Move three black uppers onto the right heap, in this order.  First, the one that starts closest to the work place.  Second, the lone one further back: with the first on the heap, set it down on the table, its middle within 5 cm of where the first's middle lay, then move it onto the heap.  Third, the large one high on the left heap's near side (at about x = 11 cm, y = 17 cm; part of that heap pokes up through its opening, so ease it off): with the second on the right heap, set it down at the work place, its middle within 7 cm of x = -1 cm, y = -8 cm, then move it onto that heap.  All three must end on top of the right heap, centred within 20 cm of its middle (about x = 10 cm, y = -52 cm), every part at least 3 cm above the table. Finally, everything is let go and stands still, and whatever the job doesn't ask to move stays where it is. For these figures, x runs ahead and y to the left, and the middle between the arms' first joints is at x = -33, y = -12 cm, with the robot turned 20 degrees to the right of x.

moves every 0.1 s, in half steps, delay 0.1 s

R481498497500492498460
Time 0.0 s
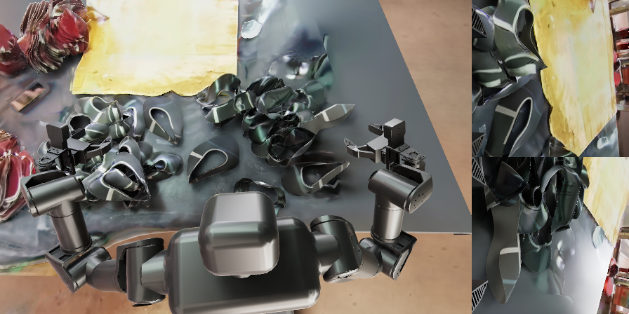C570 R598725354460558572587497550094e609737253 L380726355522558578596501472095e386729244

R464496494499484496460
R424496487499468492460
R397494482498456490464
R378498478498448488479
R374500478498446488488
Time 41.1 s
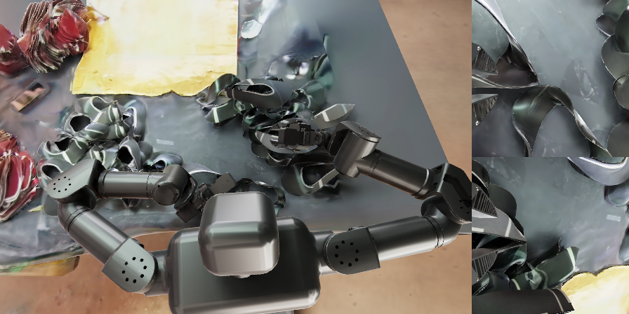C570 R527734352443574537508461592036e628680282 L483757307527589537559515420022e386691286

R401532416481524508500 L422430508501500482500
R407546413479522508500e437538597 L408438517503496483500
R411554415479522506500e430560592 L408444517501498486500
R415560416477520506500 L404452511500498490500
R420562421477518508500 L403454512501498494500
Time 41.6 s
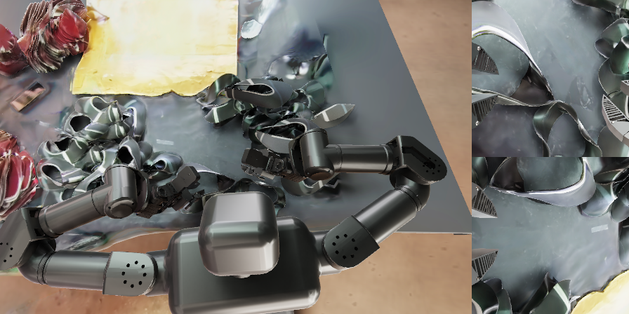C570 R503744331446576537532478592036e615685304 L463743307540585534559504420022e371682252

R444552439481512506500 L401456506497500496500
R463538452486508503500 L401458502498500498500
R482516481494506501500 L396460499496500503500
R496510487 L393464493495502505500e519484417
L390464490494502509500e521478427
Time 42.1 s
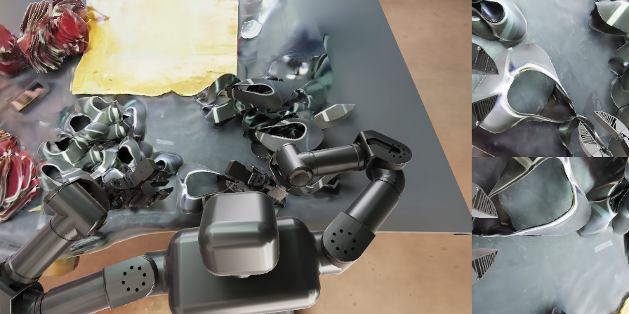C570 R492753320447578533541490591036e604694313 L438733307543586529557499418022e372680224

L386472478490504514500
L394476479491506516500
L398480476489506518500
L425486481492504514500
L449492487496502509500
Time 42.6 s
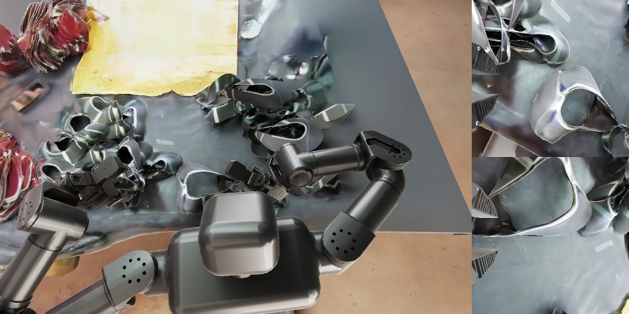C570 R492753320447578533541490591036e604694313 L412727302532593520553500415022e376675211

L476496492
L491498498
hold
hold
R493510505
R486518511
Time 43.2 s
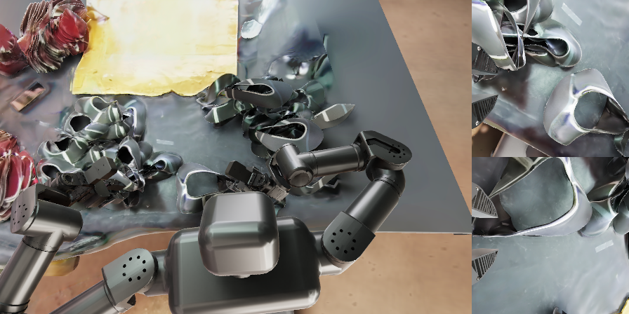C570 R492753320447578533541490591036e603695313 L407726300530594518552500415022e377673209

R472536515498498500500
R463550521
R463556521
R467552518
R474542515
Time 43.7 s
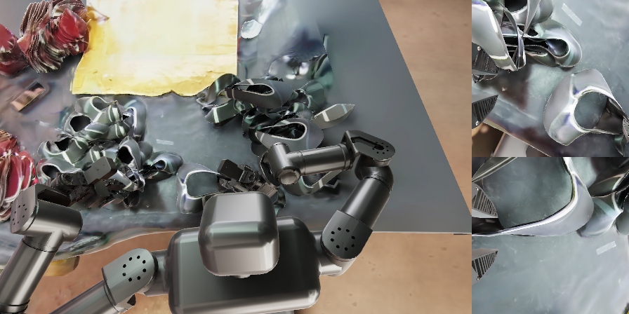C570 R485763325446578532540490591036e597700316 L407726300530594518552500415022e377673208

R480534512
R485522507
R491514504
R496506501500498498464
R498502500500498498464
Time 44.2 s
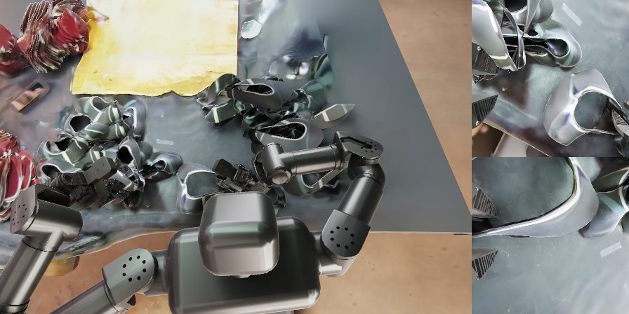C570 R481769327446578532540490591031e593704317 L407726300530594518552500415022e377673208

R498500500500500500474e499510496
R500500500500500500493e501510496
hold
hold
hold
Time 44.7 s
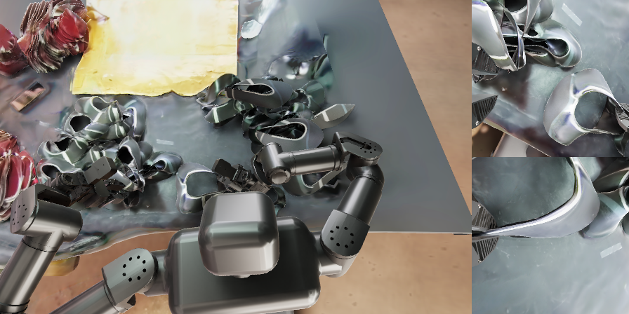C570 R481769327446578532540490591005e593705317 L407726300530594518552500415022e377673208

R502494498
R503488495
R504468491
R506450489
R501426496
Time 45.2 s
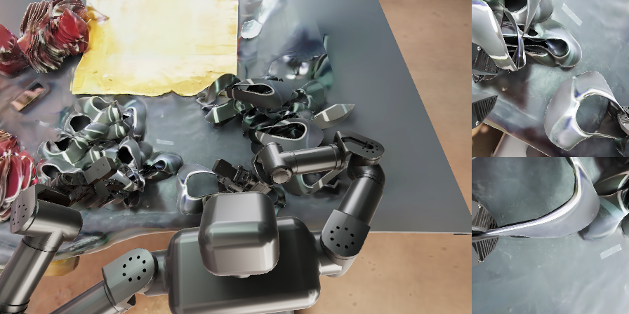C570 R482766325447579531540491591005e593703317 L407726300530594518552500415022e377673208

R498410502
R497422507
R497446507e497484505
R498476502e498500500
R496490503
